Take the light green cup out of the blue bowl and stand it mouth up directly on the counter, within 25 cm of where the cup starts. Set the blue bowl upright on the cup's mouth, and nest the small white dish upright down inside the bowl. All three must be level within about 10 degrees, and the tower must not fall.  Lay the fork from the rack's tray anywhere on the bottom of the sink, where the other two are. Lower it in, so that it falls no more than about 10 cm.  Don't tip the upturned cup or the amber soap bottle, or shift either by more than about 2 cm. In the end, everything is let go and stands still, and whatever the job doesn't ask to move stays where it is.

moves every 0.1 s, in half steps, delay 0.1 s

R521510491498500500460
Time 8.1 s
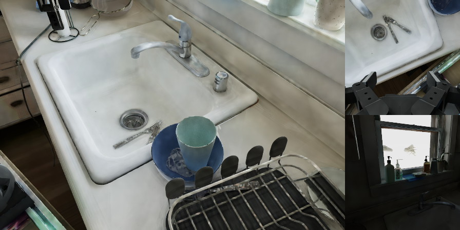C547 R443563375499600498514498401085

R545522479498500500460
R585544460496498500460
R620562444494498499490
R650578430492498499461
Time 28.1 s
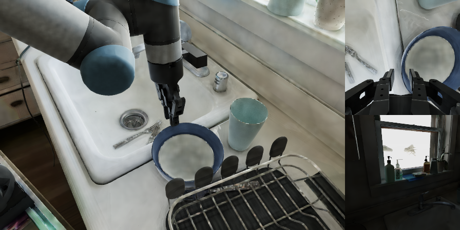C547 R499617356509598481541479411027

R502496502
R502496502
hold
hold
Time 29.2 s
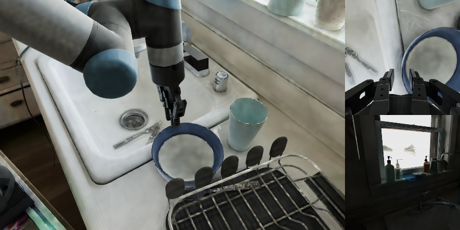C547 R500620355508598481540480411027

R501538490
R499526494500498502473
R498518496500498502473
R496512498500498502473
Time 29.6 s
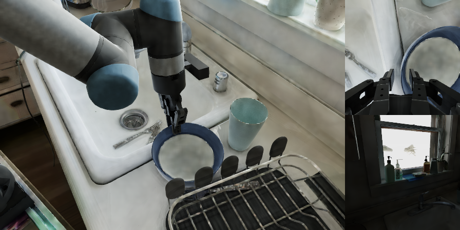C547 R501624354509598481540480411027

R496510498
R496508498500500500480
R496506498500500500494
R498506498
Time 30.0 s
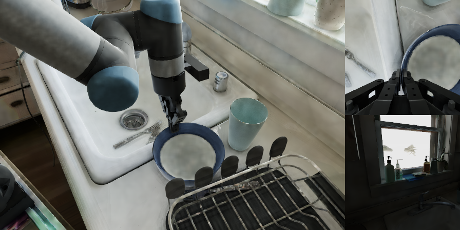C547 R501625354508598481541480411003

R498504498
R498504498
hold
hold
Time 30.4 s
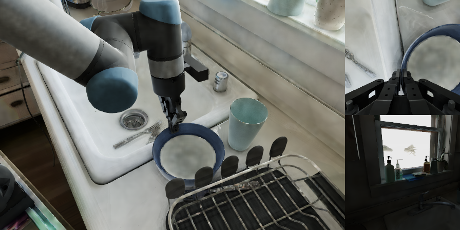C547 R501625354509598482541480411003

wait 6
R493484511
R487464525
R490430531
R496400534
R509360525500496500497
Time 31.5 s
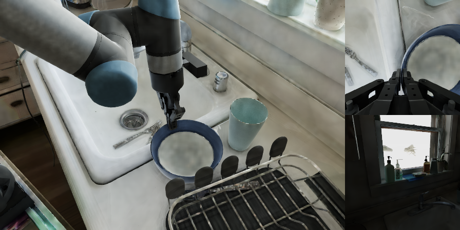C547 R500622356508598482541480411003

R520328519
R542312519500494500497
R562304522500492500497
R601336534500490500497
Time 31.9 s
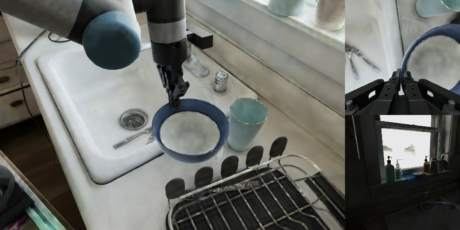C547 R502605359508598482542480412003

R633370548500490498497
R654418557500490498497
R667458565500490498497
R648490560500490500497
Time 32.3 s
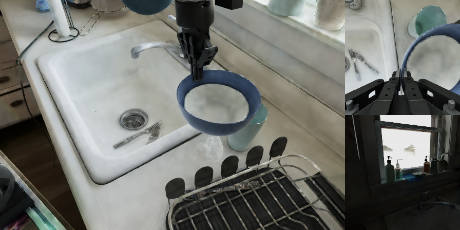C547 R516589363509598482546480413003

R624510553500488500497
R584514538500490500497
R551510524500492500497
R526504515
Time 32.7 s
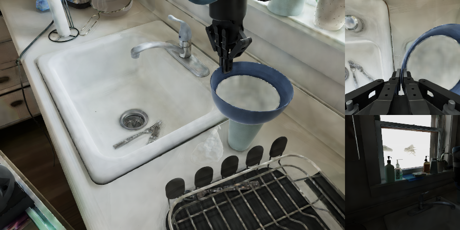C547 R532589369509598482549480415003

R513500510
R507496507
R505496505
R503494504
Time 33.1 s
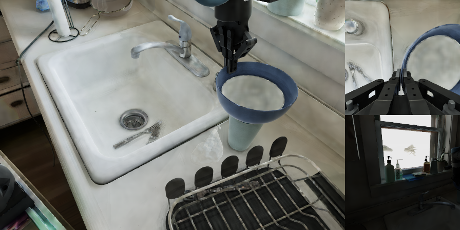C547 R534590370509598482551480416003

R502496502
hold
hold
hold
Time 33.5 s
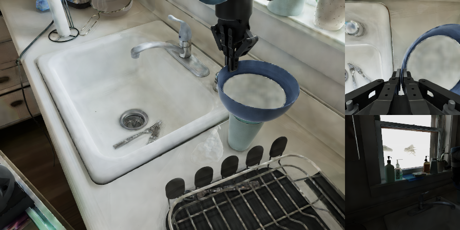C547 R534589371510598482551480416003

hold
R498510498
R498518498
R498524498
R498530498
R498526498
R498520498
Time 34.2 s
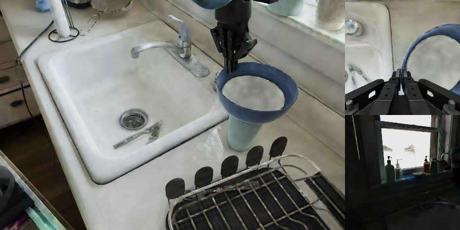C547 R534591371510598483551480416003

R498516498500502500525
R498512498500502500525
R500510498500502500525
R500506498500500500525
